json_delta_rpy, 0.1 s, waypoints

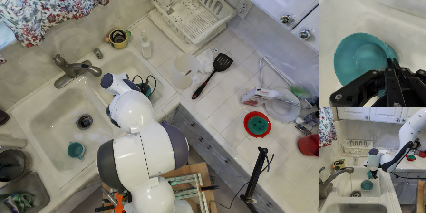R 560 28 14, 8 -29 -95, -78 58 -25, 4. Camera 198 -41 1003, 28 -5 -96, -15 -99 0

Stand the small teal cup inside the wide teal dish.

{"arm": {"position": {"x": 31.7, "y": 12.9, "z": -83.1}, "rotation": {"roll": -0.1, "pitch": -0.4, "yaw": -1.4}, "grip": 0.00}}
